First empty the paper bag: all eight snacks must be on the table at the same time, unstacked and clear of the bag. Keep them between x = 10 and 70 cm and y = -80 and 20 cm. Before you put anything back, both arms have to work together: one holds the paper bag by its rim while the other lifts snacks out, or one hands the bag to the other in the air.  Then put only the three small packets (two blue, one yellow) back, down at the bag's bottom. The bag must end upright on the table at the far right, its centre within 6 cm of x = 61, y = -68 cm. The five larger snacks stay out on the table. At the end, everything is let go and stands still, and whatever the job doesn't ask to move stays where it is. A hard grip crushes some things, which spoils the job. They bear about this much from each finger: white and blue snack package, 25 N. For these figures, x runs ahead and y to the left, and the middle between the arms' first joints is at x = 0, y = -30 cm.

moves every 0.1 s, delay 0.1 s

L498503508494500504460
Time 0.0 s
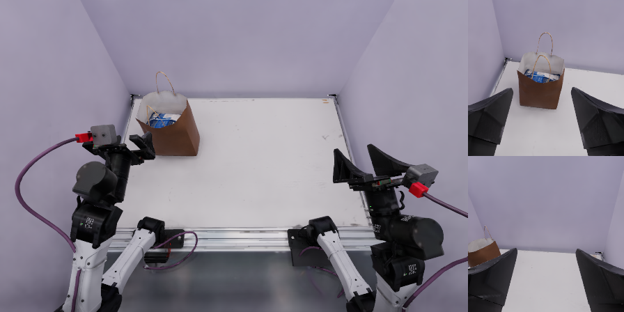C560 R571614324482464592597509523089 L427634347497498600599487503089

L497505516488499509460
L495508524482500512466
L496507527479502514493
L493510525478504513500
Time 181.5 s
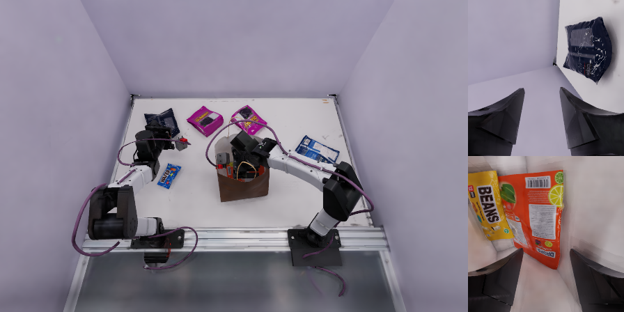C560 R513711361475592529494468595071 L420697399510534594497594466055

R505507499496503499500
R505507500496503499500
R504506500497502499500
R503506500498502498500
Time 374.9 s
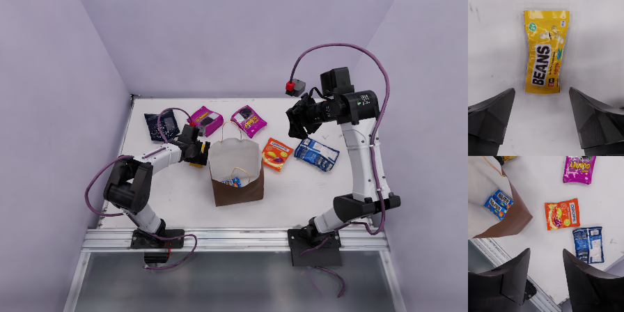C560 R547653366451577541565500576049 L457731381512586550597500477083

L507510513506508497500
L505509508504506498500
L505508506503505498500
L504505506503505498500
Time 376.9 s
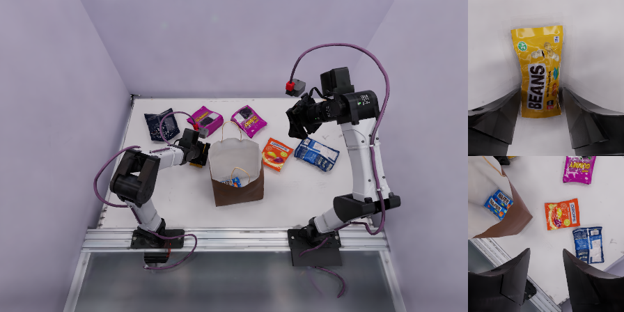C560 R547653366451577541565500576049 L459738385519582554595499469064

L500500500500499500495
L500500500500499500490
L500500500500499500490
L500500500500499500495
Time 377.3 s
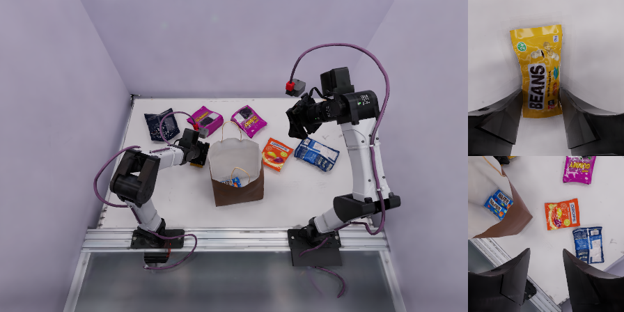C560 R547653366451577541565500576049 L459738385519582554595499469053

L500500500500500500490
L500500500500500500495
L500500500500500500495
L500500500500500500490
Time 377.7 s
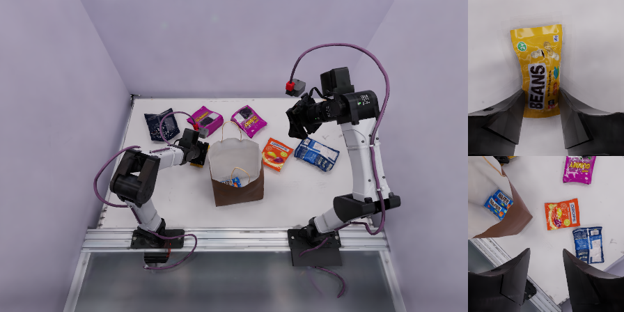C560 R547653366451577541565500576049 L459738385519582554595499469049

L500500500500500500495
L500500500500500500495
L500500500500500500490
L500500500500500500495
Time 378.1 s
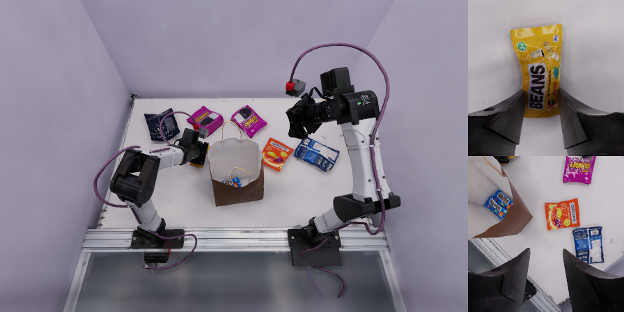C560 R547653366451577541565500576049 L459738385519582554595499469047

L500485500500500500495
L500471500500500500495
L500457499500501500505
L501443499501502500500
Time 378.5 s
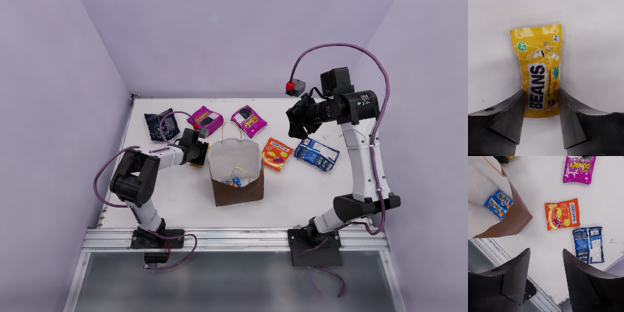C560 R547653366451577541565500576049 L459738384518583552595499469047

L502428498503506498500
L502422495504510498500
L502418487502515498500
L501417482501518499500
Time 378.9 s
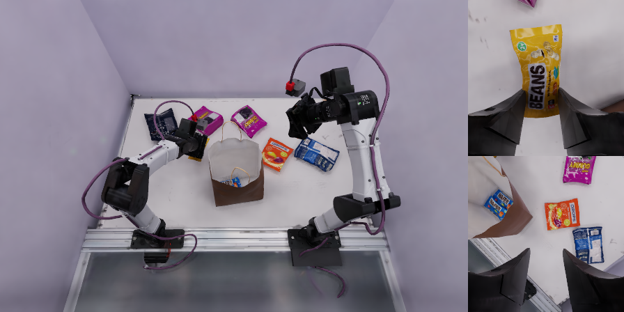C560 R547653366451577541565500576049 L459721385521582554594499465047

L501417478500520499500
L502417475500521499500
L501419470500522499500
L501421466500523499500
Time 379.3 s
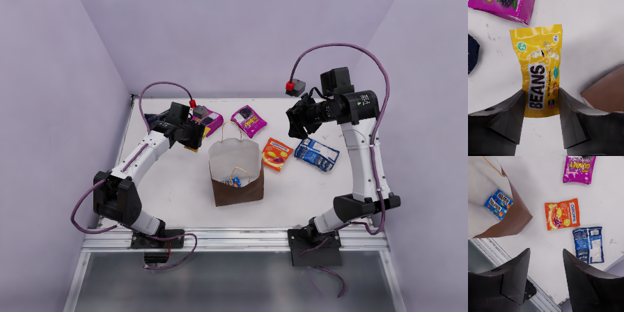C560 R547653366451577541565500576049 L460697383531579552587498451047

L501422460501525498500
L502423456502527498500
L503427450504529497500
L504431446505530496500
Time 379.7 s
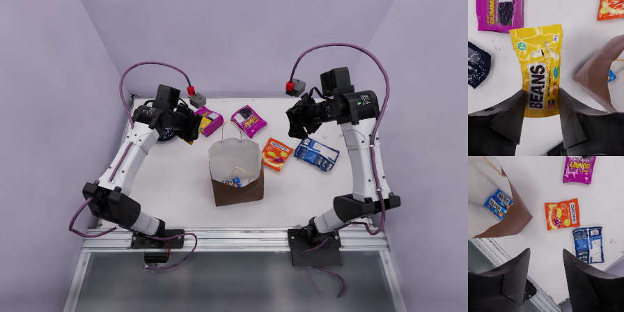C560 R547653366451577541565500576049 L461675378542577548576499435047

L507441443505531496500
L510447443506532496500
L519459444504532496500
L527469446503533496500
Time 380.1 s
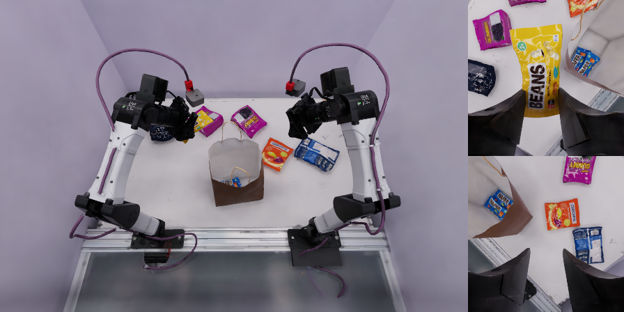C560 R547653366451577541565500576049 L463658367555573541557502418047

L524480457501526497500
L532491462499524498500
L536499468497522499500
L540503471496521500500
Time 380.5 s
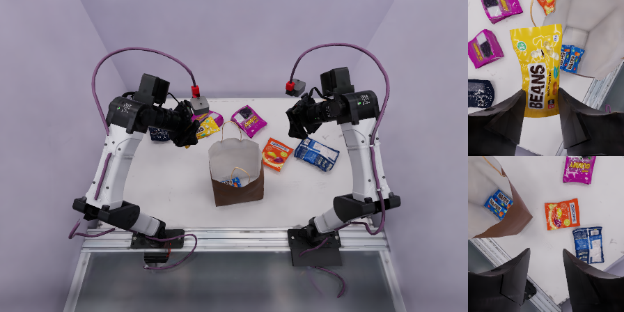C560 R547653366451577541565500576049 L470653357563572529538504407047

L530501479497516499500
L525500483498513499500
L521498484499511498500
L523498483499511498500
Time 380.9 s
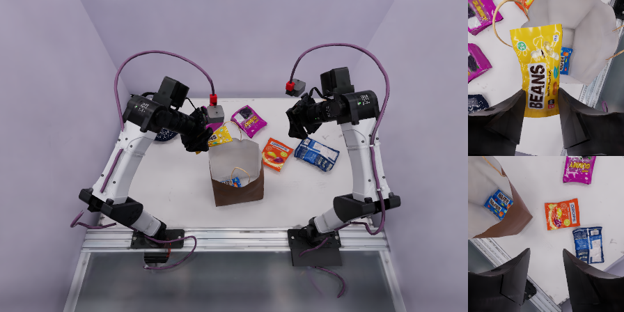C560 R547653366451577541565500576049 L479656353565574517525500403047

L522498485499511498500
L519498489499509498500
L516496491500508497500
L515494491500507497500
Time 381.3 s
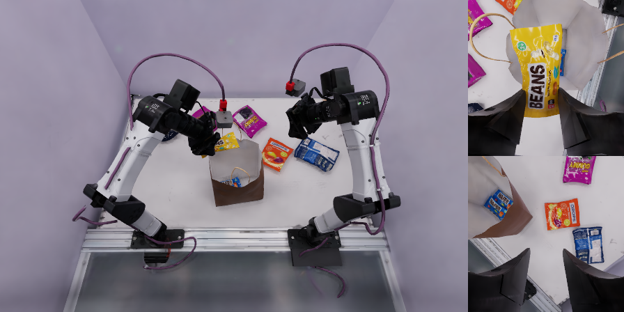C560 R547653366451577541565500576049 L484659351565576510518498402047

L514492491501507496500
L515492490501507496500
L515493491501507497500
L513492492501506496500
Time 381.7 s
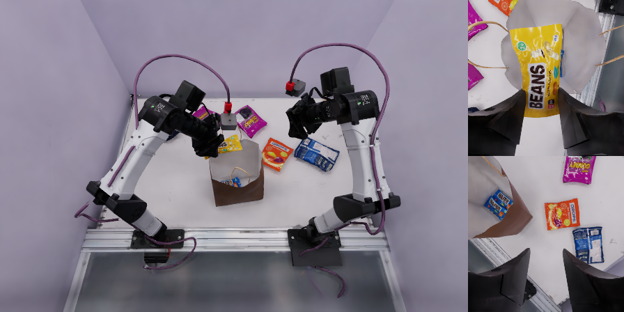C560 R547653366451577541565500576049 L487660350564576507514497401047

L510492493501505496500
L507491494501504496500
L506490494501504496500
L505490493501504496500
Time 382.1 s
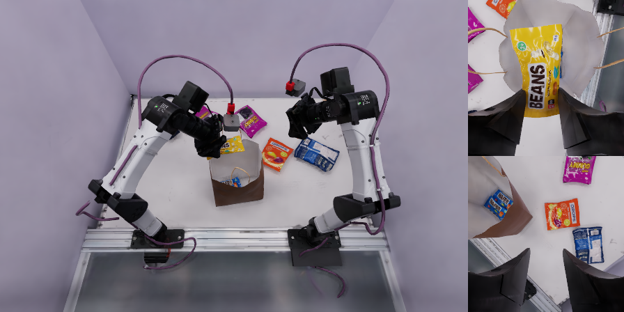C560 R547653366451577541565500576049 L488660349565576506513497401047

L505490493501504496500
L505491493501504497500
L504493494500503497500
L502496496
L500499497
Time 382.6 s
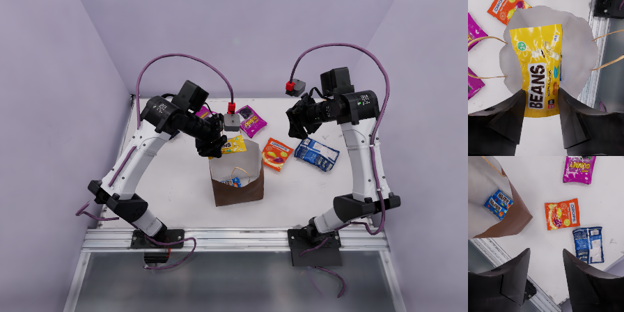C560 R547653366451577541565500576049 L490658348567574505510498400047

L498501499
L498501499
L498501500
L497501500
L498501500
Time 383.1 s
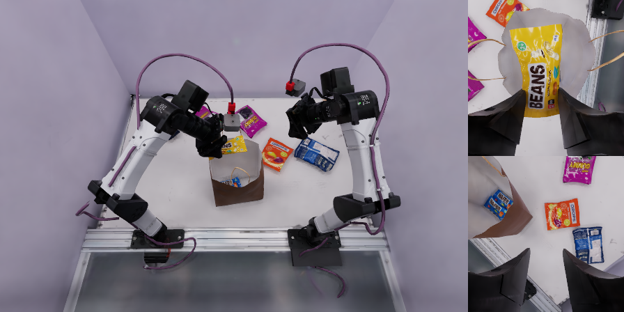C560 R547653366451577541565500576049 L490657348568573504509497400047

L498501500
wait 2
L501515499500499508500
L504530498499499516500
L505545498498498523500
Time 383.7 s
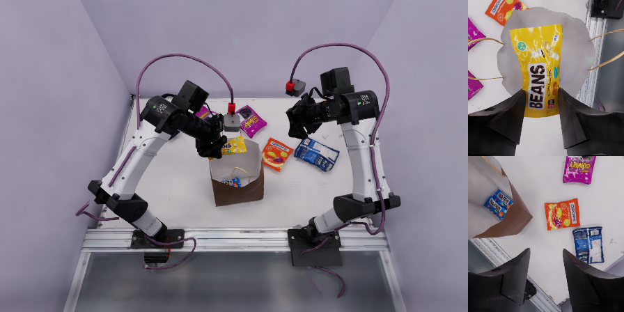C560 R547653366451577541565500576049 L490658347567574504508498400047

L505557500497496528500
L500550504497494524500
L496549505498493523500
L494547505500493521500
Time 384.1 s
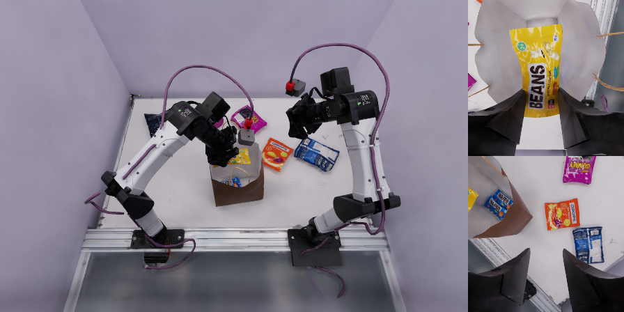C560 R547653366451577541565500576049 L494670346551586500506497400047

L494548503500494521500
L496553503501495518500
L496555505502495515500
L494553506504495512500
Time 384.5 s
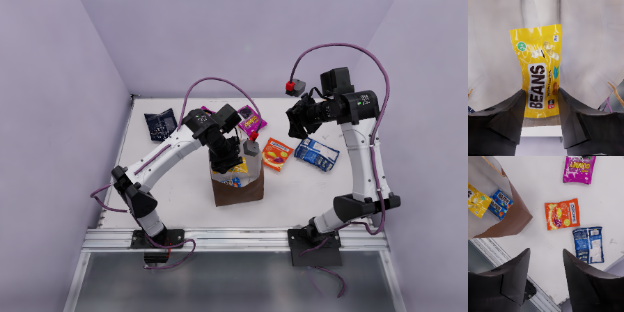C560 R547653366451577541565500576049 L492683344535594498508495400047

L495549506506496509500
L497545507507496506500
L497542506508497504500
L497540505508497503500
